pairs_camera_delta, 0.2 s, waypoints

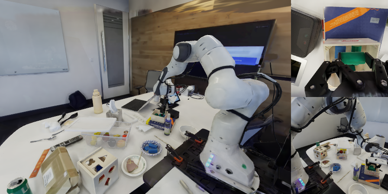R 165 161 1198, -3 94 33, -40 29 -87, 60. Camera 658, 3 -94 -34

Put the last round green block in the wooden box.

position x=-2 y=+3 z=+5 rotation rx=+0.3 ry=-0.1 rz=+0.1 grip=-40
